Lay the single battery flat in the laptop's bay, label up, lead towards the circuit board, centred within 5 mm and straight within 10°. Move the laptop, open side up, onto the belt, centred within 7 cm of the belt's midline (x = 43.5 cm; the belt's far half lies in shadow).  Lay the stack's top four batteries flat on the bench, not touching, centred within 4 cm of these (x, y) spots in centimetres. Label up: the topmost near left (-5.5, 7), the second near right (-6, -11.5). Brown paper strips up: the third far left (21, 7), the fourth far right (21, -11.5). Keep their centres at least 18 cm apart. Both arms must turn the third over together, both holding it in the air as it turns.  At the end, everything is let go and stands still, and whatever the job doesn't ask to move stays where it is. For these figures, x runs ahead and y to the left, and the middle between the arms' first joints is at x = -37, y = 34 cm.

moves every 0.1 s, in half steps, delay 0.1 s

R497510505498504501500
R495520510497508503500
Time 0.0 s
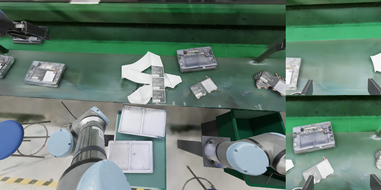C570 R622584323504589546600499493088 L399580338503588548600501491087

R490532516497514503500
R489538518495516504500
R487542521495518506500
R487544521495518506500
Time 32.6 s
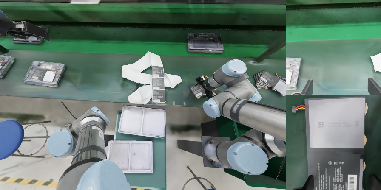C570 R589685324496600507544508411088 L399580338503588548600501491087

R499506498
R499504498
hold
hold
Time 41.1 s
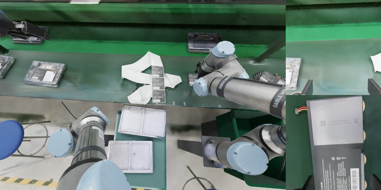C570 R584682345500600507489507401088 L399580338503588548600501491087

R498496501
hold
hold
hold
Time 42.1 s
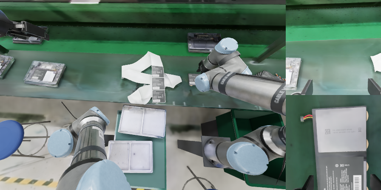C570 R592681347501600500492500400088 L399580338503588548600501491087

R567506509484494503500
R539504503490498501500
R519502500
R510502499
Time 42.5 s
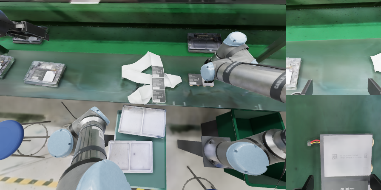C570 R600682348500600494495494400088 L399580338503588548600501491087

R506502500
hold
hold
hold
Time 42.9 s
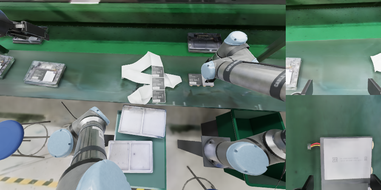C570 R600682348500600493494493400088 L399580338503588548600501491087

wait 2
R498510499
R498520499
R499528498
R499534496
R499530496
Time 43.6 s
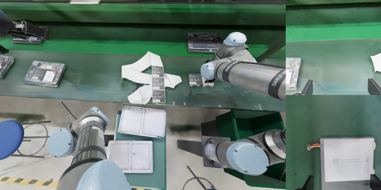C570 R601684348500600493494493400088 L399580338503588548600501491087

R499524496
R499516496
R498512494
R500508492
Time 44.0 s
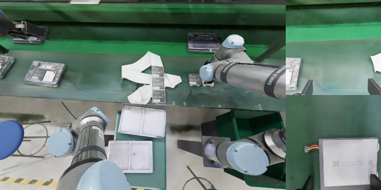C570 R600687348500600493494493400088 L399580338503588548600501491087

R498504488
R499502484
R499502482
R497500476501504502500
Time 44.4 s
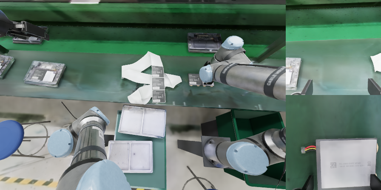C570 R601688347500600493494493400088 L399580338503588548600501491087

R496500472501506502500
R494500468500512500500
R493500464500514500500
R493500463500516500500
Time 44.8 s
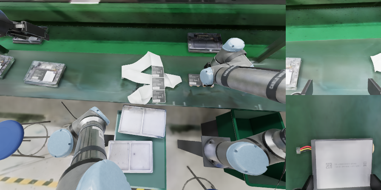C570 R600688343499600493491493401088 L399580338503588548600501491087

R492498461500518500500
R490498461500518500500
R490500461500518500500
R490500461500518500500
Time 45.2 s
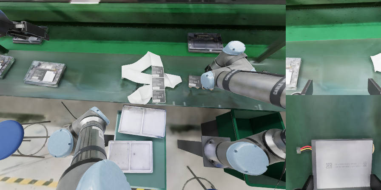C570 R599688339499600493483493402088 L399580338503588548600501491087

R488500462500518500500
R488500460500516500500
R488500460500516500500
R486500462500516500500
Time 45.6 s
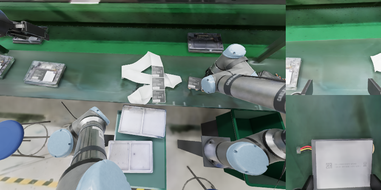C570 R598688334498600493476493403088 L399580338503588548600501491087

R486500462500518500500
R486500462500518500500
R486500462500518500500
R489500470500512500500
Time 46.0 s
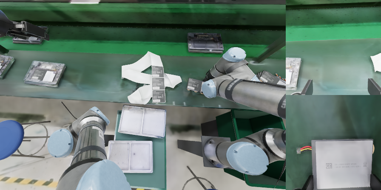C570 R597688330498600493469493405088 L399580338503588548600501491087

R489500472500512500500
R488500474500510500500
R489500476500510500500
R489500476500510500500
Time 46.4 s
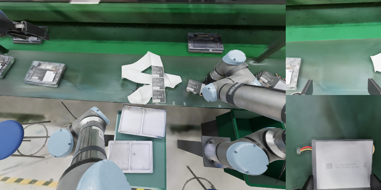C570 R595688327497600493464493407088 L399580338503588548600501491087

R489500478500510500500
R489500478500510500500
R492500480500508500500
R492500481500508500500
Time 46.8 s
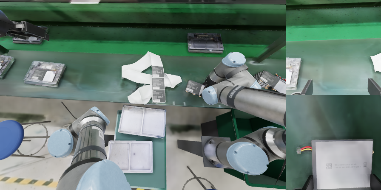C570 R594688325497600493460493409088 L399580338503588548600501491087

R493500483500508500500
R493500485500506500500
R491500486500506500500
R492500488
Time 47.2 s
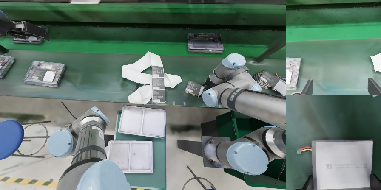C570 R593688323497600494457493410088 L399580338503588548600501491087

R492500488500504500500
R495500489
R495500491500504500500
R495500491
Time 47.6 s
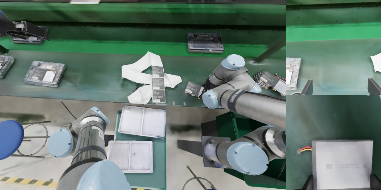C570 R593688322497600494456493411088 L399580338503588548600501491087

R495500491
R495500491500504500500
R495500491
R495500491
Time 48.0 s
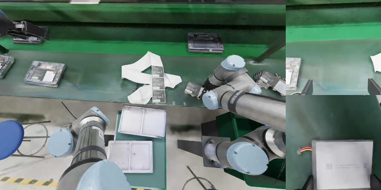C570 R592688321497600494454493411088 L399580338503588548600501491087

R495500491500504500500
R495500491
R495500491500504500500
R496500493
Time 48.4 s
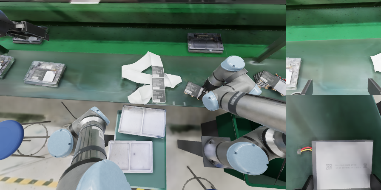C570 R592688320497600494453493412088 L399580338503588548600501491087

R498500494
R498500494
R499500496
hold
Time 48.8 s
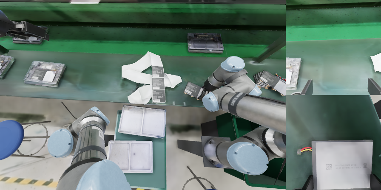C570 R591688319497600494452493413088 L399580338503588548600501491087

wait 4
R494500494500506500500
R490500486500512500500
R483500480500516500500
R480500475500520500500
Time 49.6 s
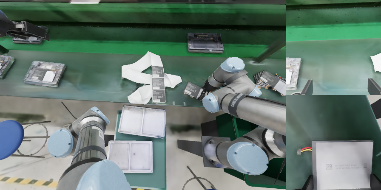C570 R591688318497600494450493414088 L399580338503588548600501491087

R479500471500520500500
R477500472500522500500
R477500472500520500500
R477500472500520500500
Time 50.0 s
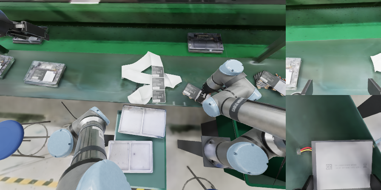C570 R588688315496600494442493419088 L399580338503588548600501491087

R475500472500520500500
R475500472502520499500
R475500472500520500500
R475500472500520500500
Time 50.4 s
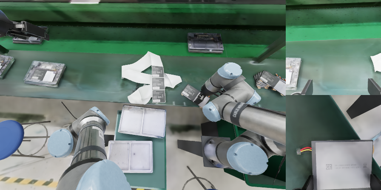C570 R585688311496600495436493424088 L399580338503588548600501491087

R473500473500520500500
R473500473500520500500
R471500473500520500500
R471500475500518500500
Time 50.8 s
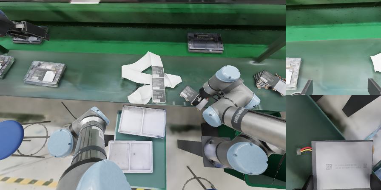C570 R582688308495600495430493429088 L399580338503588548600501491087

R478500482500514500500
R478500484500514500500
R481500485500512500500
R481500485500512500500
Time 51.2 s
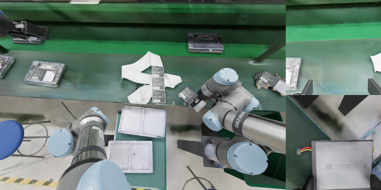C570 R579688306495600495425493434088 L399580338503588548600501491087

R481500487500512500500
R481500487500512500500
R484500488500510500500
R484500490500510500500
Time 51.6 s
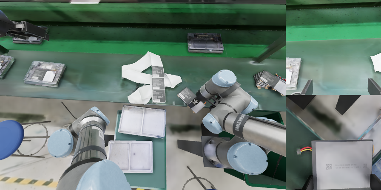C570 R577688304495600495422493438088 L399580338503588548600501491087

R486500490500508500500
R487500491502508499500
R487500491502508499500
R488500493500508500500
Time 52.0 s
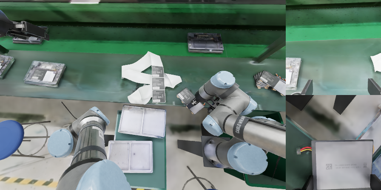C570 R575688303495600496420493440088 L399580338503588548600501491087

R490500495500506500500
R490500495500506500500
R493500496
R493500496
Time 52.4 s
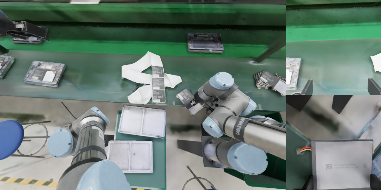C570 R574688302495600496418494443088 L399580338503588548600501491087

R493500496501504502500
R493500496
R493500496500504500500
R493500496500504500500
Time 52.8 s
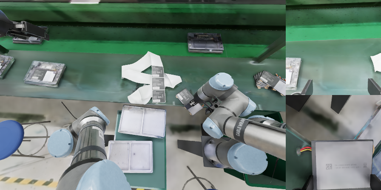C570 R573688301494600496418493444088 L399580338503588548600501491087

R493500496
R493500496500506500500
R494500495
R494500495
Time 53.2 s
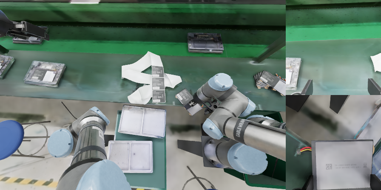C570 R572688301494600496417493445088 L399580338503588548600501491087

R495500497
R496500499
hold
hold
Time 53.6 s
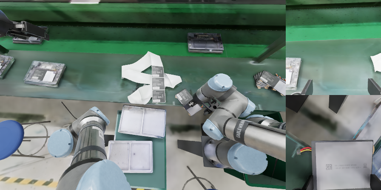C570 R572688300494600496416493446088 L399580338503588548600501491087

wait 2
R500486500
R500472500
R500464500500502500483
R500460500500502500483
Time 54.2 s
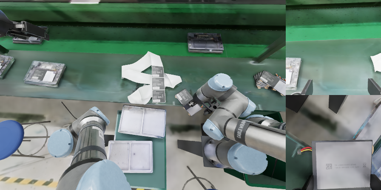C570 R571686300494600496416493446088 L399580338503588548600501491087

R500460500500502500465
R500460500500500500466
R500462500500500500462
R501462502500500500465
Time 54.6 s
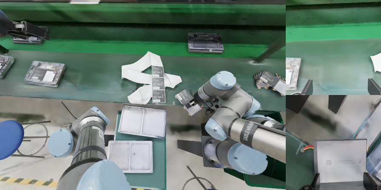C570 R571681300494600496416493447057 L399580338503588548600501491087

R501446502500500500479
R501430502500500500482
R501414502
R500404500
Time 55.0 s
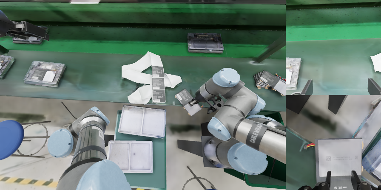C570 R571675300494600496416493447036 L399580338503588548600501491087

R500424500
R500446500
R500468500
R500484500
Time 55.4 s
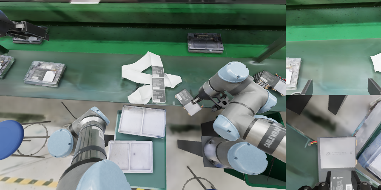C570 R571666300494600496416493447036 L399580338503588548600501491087

R500492500
R500496500
hold
hold
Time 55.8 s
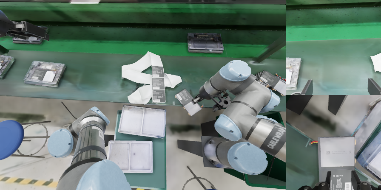C570 R571665300494600496416493447036 L399580338503588548600501491087

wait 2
R499506498499500498500
R498516492497502490500
R494530481493504477500
R493544471493506463500
R490554461494508445500
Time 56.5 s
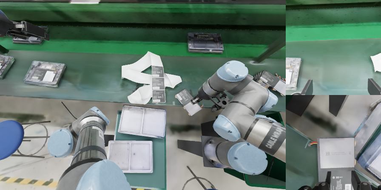C570 R571667299500600495415497448036 L399580338503588548600501491087

R490560455498508432500
R492560454507506420500
R493554456520502414500
R491542463534496412500
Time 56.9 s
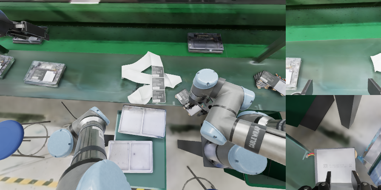C570 R570675294528596493416521451036 L399580338503588548600501491087

R485530473549490414500
R480516483559484419500
R472504490566478429500
R463494497569474439500
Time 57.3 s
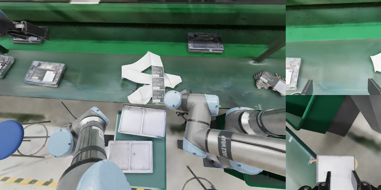C570 R568678290560579512432558455036 L399580338503588548600501491087

R458486500565472453500
R458484500556472464500
R465486500543476476500
R475490501529484485500
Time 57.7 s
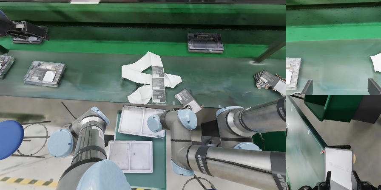C570 R563677290571560538450580467036 L399580338503588548600501491087

R485494500517490493500
R494496500510496497500
hold
hold
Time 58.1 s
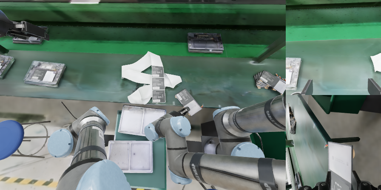C570 R562676290571555544454584471036 L399580338503588548600501491087

hold
hold
hold
hold
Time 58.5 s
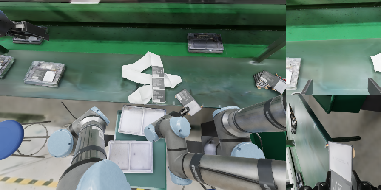C570 R562676290571554545454584471036 L399580338503588548600501491087

R504508505
R507516508
R510524512
R514530512
R515532514
R517534514
